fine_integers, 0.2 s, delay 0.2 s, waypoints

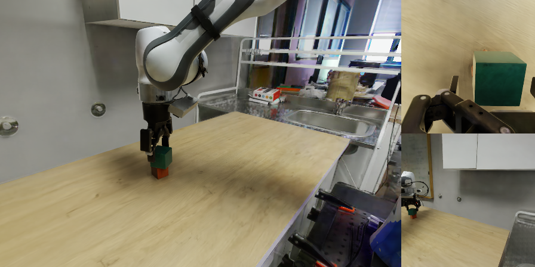R 594 221 70, 0 0 -100, -45 89 0, 88. Camera 119 557 370, 63 -69 -37, -73 -68 2
59406,22093,7041,-7248,30558,25,8814

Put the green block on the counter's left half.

59308,21912,7083,-7457,30558,-49,8807
